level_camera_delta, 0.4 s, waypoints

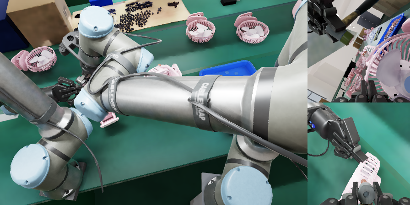R -270 535 447, -41 89 22, 49 1 87, 24. L -336 624 479, 97 -2 24, 14 87 -47, 6. Camera 776, -5 85 53, 100 6 0

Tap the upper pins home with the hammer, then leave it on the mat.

R489533505500500500476 L500500500500500500494
